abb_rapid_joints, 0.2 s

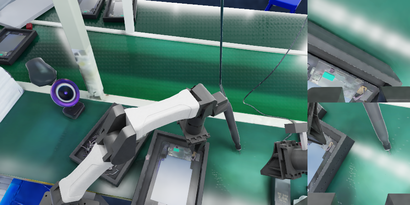R joints -38 81 65 -83 -38 -62, 184 -327 145, 28 57 -77, 44 -79 -42, 20. L joints -53 138 132 -83 1 -78, 242 -115 88, 0 -2 -100, 43 -90 2, 13. Camera -79 -24 771, 59 11 -80, 18 -98 0
T_ROB_R: MoveAbsJ [-37.7,80.9,64.6,-82.5,-38.2,-62.3], vmax, fine, tool0;
T_ROB_R: g_MoveTo 20.3;
T_ROB_L: MoveAbsJ [-52.7,138.0,132.1,-83.1,0.8,-78.3], vmax, fine, tool0;
T_ROB_L: g_MoveTo 13.0;

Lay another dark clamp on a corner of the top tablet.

T_ROB_L: MoveAbsJ [-48.3,130.6,123.2,-79.3,0.1,-62.5], vmax, fine, tool0;
T_ROB_L: g_MoveTo 12.9;
